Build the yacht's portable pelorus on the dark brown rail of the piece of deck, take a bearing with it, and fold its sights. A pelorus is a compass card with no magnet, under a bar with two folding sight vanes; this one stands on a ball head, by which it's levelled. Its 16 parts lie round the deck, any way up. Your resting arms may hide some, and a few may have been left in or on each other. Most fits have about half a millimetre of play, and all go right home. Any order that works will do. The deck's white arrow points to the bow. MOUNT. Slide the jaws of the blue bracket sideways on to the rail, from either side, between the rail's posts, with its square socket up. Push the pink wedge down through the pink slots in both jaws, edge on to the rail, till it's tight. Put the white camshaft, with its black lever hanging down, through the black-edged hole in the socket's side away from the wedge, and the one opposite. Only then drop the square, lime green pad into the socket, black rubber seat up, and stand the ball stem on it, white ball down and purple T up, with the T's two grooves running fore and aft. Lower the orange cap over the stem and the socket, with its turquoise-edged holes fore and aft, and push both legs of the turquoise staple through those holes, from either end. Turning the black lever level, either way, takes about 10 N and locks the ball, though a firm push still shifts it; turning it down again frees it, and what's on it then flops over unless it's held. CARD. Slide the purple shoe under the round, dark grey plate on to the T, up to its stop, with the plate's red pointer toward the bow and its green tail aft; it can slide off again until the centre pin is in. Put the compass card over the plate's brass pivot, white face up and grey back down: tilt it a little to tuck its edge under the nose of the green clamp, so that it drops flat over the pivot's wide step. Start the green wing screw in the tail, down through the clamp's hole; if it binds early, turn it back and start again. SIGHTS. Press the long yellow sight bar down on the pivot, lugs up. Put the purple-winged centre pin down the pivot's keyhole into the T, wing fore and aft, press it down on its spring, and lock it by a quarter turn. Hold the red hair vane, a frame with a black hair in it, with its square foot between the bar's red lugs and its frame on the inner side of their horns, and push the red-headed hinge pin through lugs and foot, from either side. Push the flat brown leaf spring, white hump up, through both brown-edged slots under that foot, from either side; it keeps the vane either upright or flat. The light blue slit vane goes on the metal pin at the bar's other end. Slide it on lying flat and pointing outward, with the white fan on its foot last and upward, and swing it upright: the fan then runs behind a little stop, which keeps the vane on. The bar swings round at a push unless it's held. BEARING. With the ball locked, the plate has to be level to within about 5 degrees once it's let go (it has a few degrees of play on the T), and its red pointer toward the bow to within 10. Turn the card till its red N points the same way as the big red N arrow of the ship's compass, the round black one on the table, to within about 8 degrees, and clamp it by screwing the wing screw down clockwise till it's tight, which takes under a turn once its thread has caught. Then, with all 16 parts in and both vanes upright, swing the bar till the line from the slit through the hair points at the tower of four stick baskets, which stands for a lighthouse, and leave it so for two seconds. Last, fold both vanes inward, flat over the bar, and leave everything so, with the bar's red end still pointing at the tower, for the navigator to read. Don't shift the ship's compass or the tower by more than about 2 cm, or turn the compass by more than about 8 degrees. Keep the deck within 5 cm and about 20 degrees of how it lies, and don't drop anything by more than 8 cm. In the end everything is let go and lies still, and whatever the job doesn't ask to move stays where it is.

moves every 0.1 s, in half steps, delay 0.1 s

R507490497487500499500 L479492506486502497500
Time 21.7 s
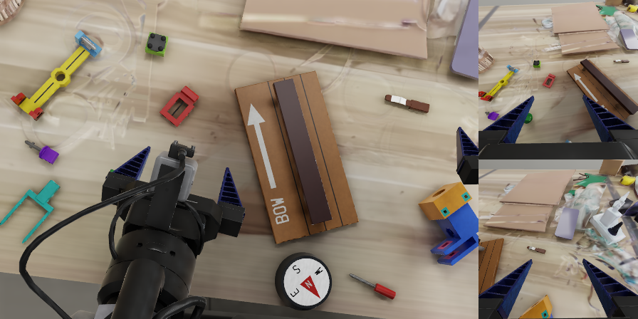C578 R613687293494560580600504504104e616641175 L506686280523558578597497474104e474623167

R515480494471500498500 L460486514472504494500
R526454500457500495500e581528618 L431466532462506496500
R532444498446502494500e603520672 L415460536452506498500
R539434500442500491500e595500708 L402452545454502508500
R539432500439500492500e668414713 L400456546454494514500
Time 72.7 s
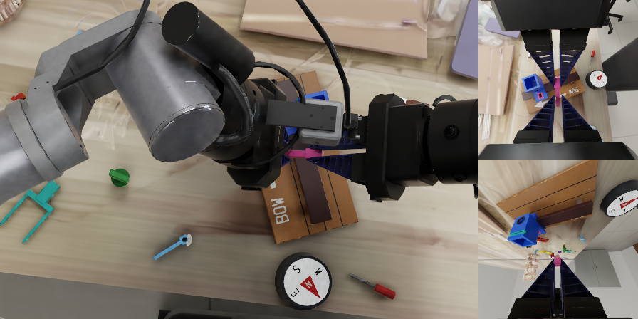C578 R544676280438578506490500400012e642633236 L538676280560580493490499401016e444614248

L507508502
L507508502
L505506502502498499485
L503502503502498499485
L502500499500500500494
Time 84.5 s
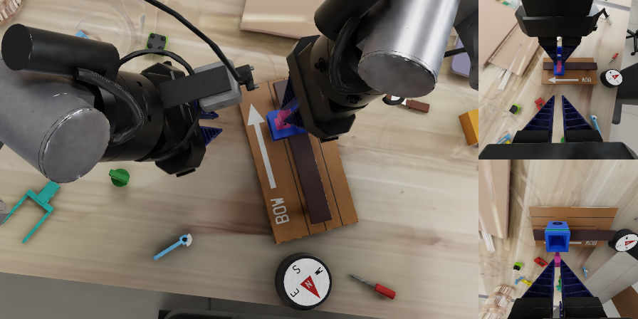C578 R538685295488599497526500404013e609613269 L515675290564575517527499404017e441623221

R505508502
R506510504
R506514504
R505510502
R503508503
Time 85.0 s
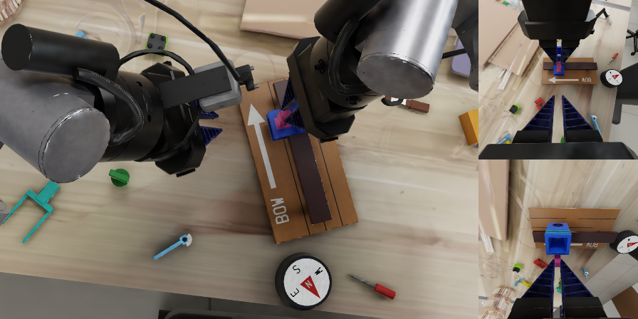C578 R539686295488599497526500404013e609612269 L515675290564575517527499404017e441623221

R503506503
R503508501e504490505
R503508501e504490505
R506510504
R503512503
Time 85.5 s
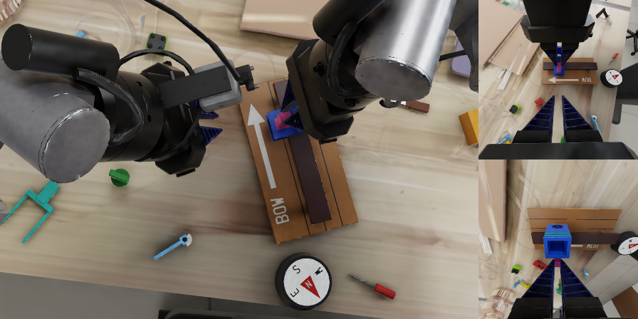C578 R539688295488599497526500404013e609612269 L515675290564575517527499404017e441623221

R505514502
R503514501
R503514501
R503512501
R503508501
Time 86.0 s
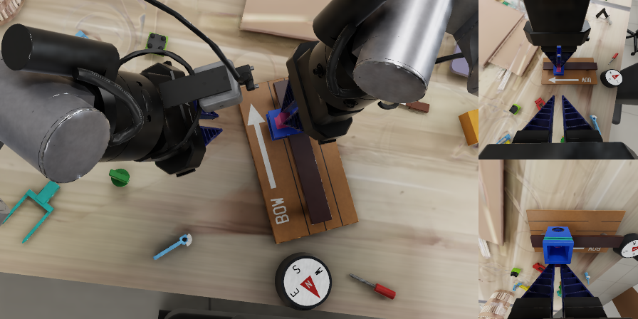C578 R539691295488599497526500403013e609612269 L515675290564575517527499404017e441623221

R503508501
R503506501
R502504499e501490504
Re502490506
hold
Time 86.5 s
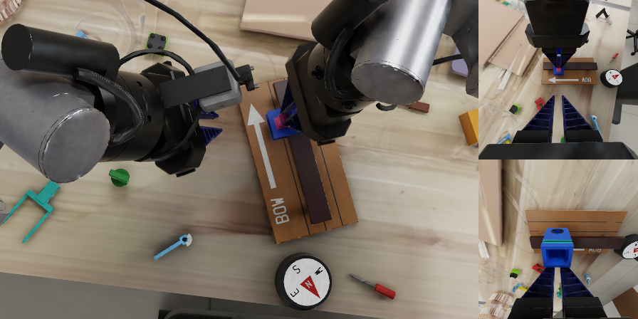C578 R539692295488599497526500403013e609612269 L515675290564575517527499404017e441623221

hold
hold
R501504502
R501506502
R500508500
R502510499
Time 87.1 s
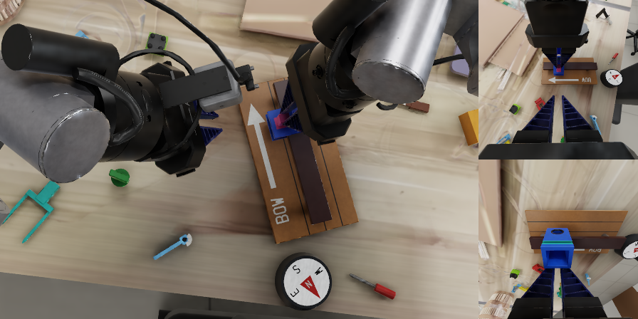C578 R539692295487599497526500403013e609612269 L515675290564575517527499404017e441623221

R502512499
R500516500
R502518499
R500500500
hold
hold
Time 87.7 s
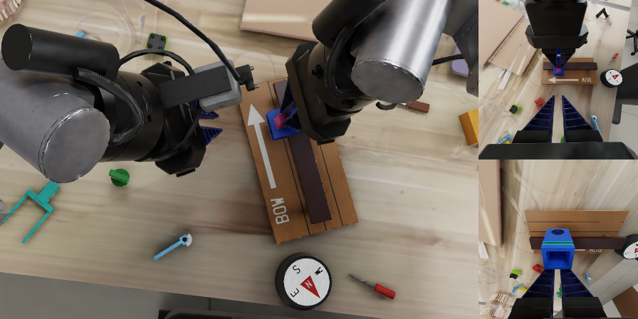C578 R539692296487599497526500403012e609612269 L515675290564575517527499404017e441623221

hold
R500502500500500500514
R500502500500500500508
R500502500500500500506
hold
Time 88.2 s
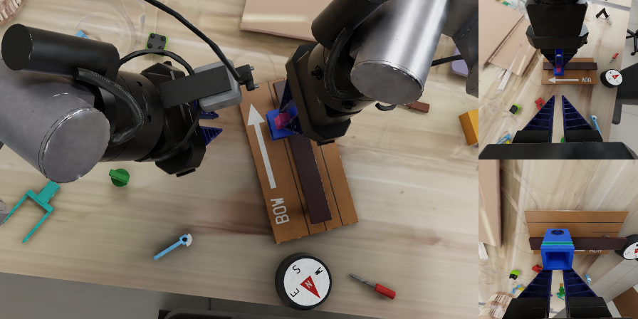C578 R540693295488599497526500403020e609612269 L515675290564575517527499404017e441623221

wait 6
R500478500
R503456501
R530432495501494502500
R556422484500488500500
R586430472502480499500
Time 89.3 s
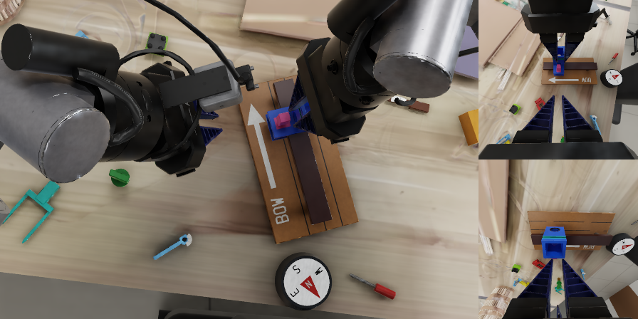C578 R543684294487599495528499404020e615608270 L515675290564575517527499404017e441623221

R599438463502474499500
R615454454501474497500
R613462453502474499500e604486459
R618480451500472500514e602490447
R618490449500472500514
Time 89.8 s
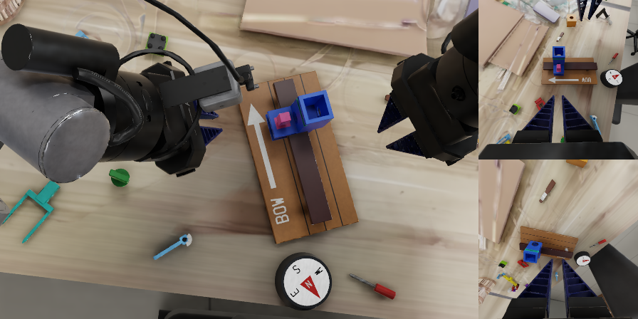C578 R570671284489599494550500413023e640602264 L515675290564575517527499404017e441623221

R620500450501474497509
R618506451501474497500
R618514451499474498500
R618520451499474498500
R616532450499474498500
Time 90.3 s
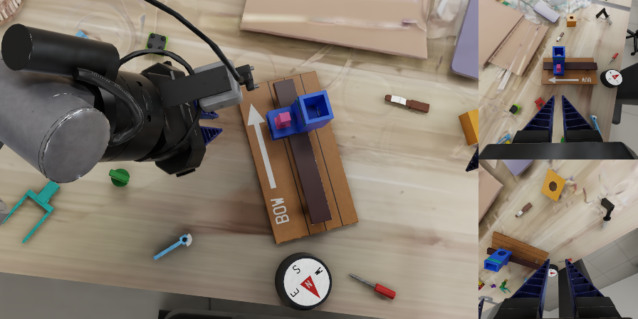C578 R601673272493599492570499429034e662596246 L515675290564575517527499404017e441623221

R614540451499476498500
R610552452501478497500e539482418
R608562453499478496500e529488426
R591558458499482498500
R582552468499486498500
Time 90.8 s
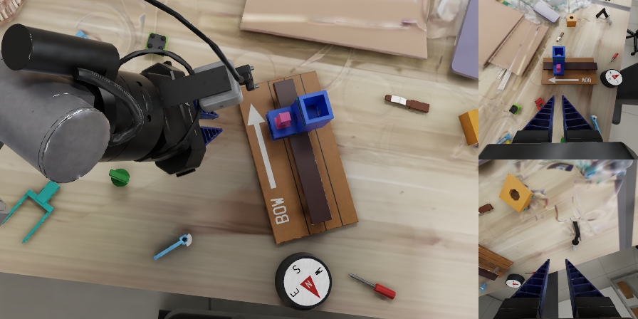C578 R628685261495600491585499447034e672590227 L515675290564575517527499404017e441623221

R560540472499490498500
R546528480499494496500
R525514488
R511504496
R504500500
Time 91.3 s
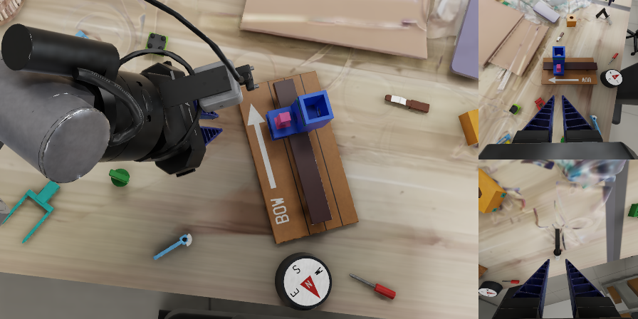C578 R639693256497600490589498454034e674588221 L515675290564575517527499404017e441623221

R504498499
R504498499
hold
hold
hold
R499516498501500502490
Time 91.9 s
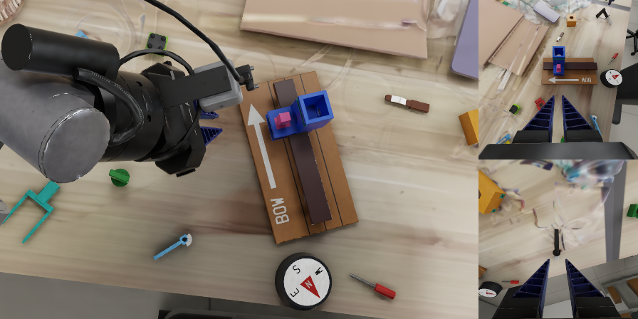C578 R639693256498600491589498454034e674588221 L515675290564575517527499404017e441623221

R497532497501500502490
R493538494501500502494
R491532495
R496526495
R494522496499500503500
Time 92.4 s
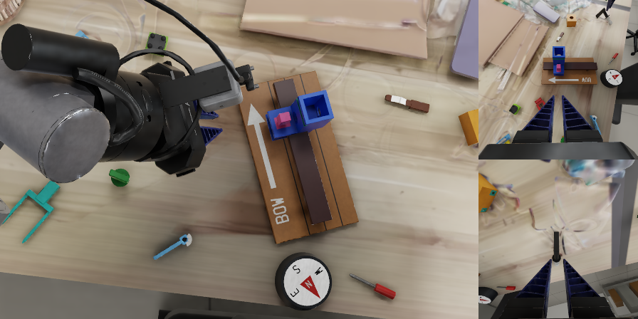C578 R639699255497600492589499454025e674592221 L515675290564575517527499404017e441623221

R495518498
R496514500
R496514500
R496514500
R495510498
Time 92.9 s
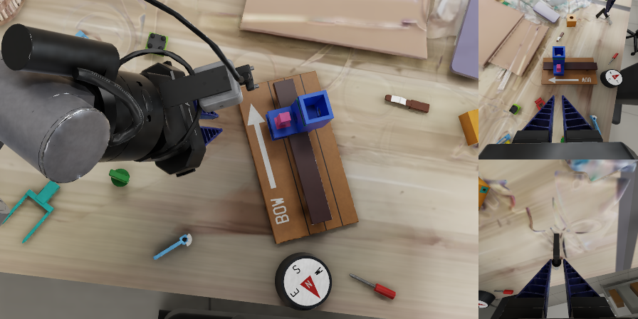C578 R639703255496600491589499454025e673594221 L515675290564575517527499404017e441623221

R496510500
R496510500
R496508500501500502475
R496504500501500502475
R497502499500500500488
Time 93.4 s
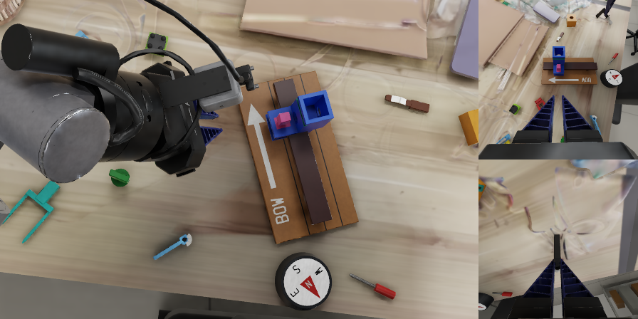C578 R639704255496600492589500454012e673595221 L515675290564575517527499404017e441623221

R497502499500500500490
R497502499500500500490
R497502499501500502490
hold
hold
hold
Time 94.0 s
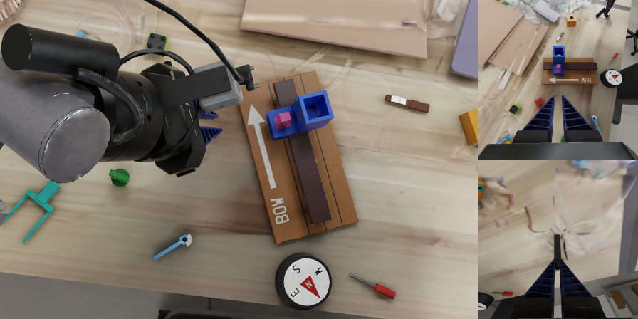C578 R639704255496600492589500454011e673595221 L515675290564575517527499404017e442623223

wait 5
R497482499 L518494512487496505500
R496460500 L536486525472492511500
R463456532495514504490 L560474543460490518500
R428464563491526510490 L574470552449486522500
R405480585493532514490 L574466552452490521500
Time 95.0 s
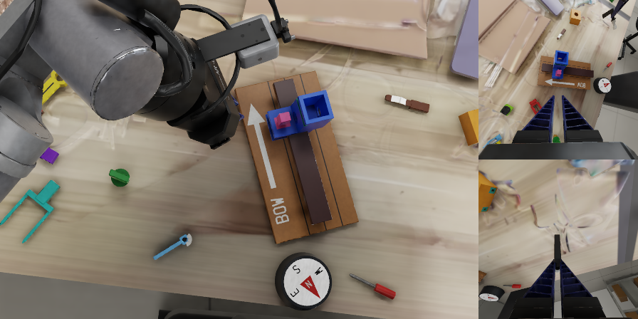C578 R634698257493599488585500448011e672594224 L523673295555583501536478409017e448622242

R405490587490534513490 L562472547460492518500
R398494585489534515490 L544482534469492514500
R401492587491536514490 L534486525477492511500e550456566
R402492584488536513490 L515494511488496507500e517460536
R400492585488536513490e431550560 L501498508
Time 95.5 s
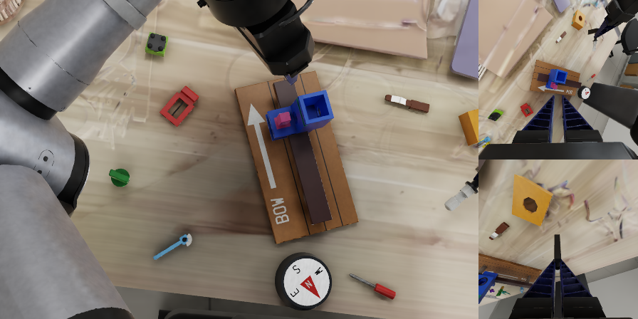C578 R609696277476596483565503424011e661607240 L536667303545587480546458422017e466616270

R400492585489536515490e427546555
R399492583489536515490
R400490585488536513490 Le491484504
R398490584489536515490 Le489480504
R417496561492528512490
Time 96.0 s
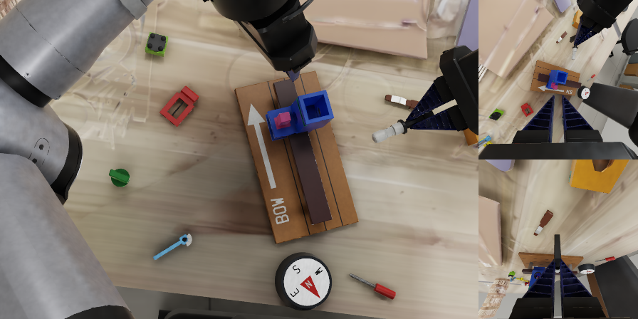C578 R583694298459590483537500407011e643616254 L536667304544587479547458422017e466612272

R435504537494518507490
R456506515497508503490
R470508501
R488506496
R492502497 Le493486503
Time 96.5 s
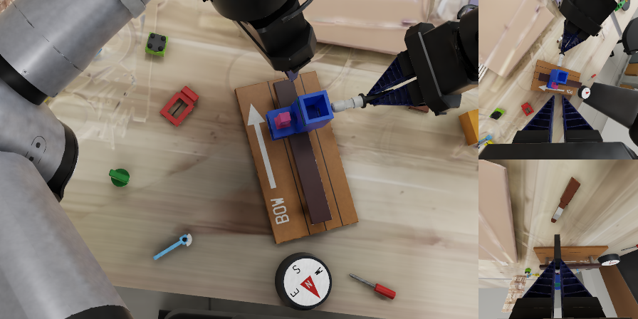C578 R571696304454587485526498404011e634618259 L536667304544587479547458422017e465611272

R494498500 Le493488503
R494498500
R496498500
R496500500
hold
hold
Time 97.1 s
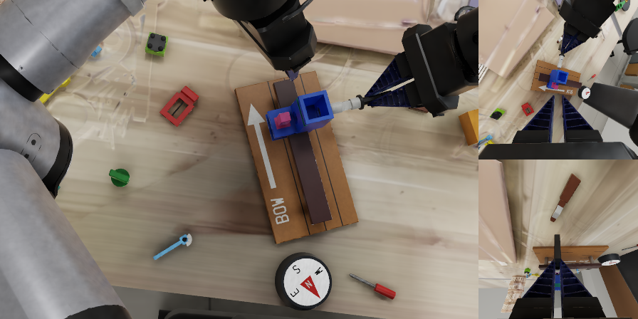C578 R571696304454587485527498404011e633618259 L536667304544587479547458422017e465610272

hold
hold
R496500500
R490500497
R490500497
